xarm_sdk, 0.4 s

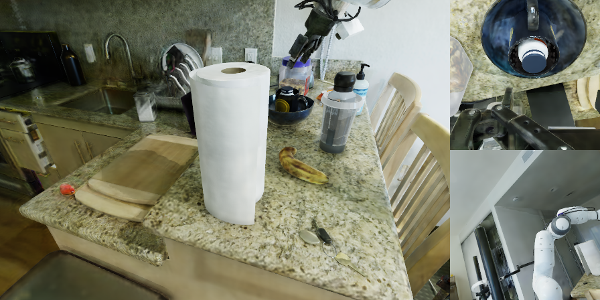R 766 -109 202, 41 9 -91, -20 98 1, 88. Camera 238 571 395, 69 -50 -52, -60 -80 -3
arm.set_servo_cartesian([766.4, -109.4, 202.3, 179.6, 24.8, -168.5])
arm.set_gripper_position(850)

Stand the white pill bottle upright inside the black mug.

arm.set_servo_cartesian([764.2, -113.5, 203.7, 179.9, 23.6, -169.9])
arm.set_gripper_position(849)
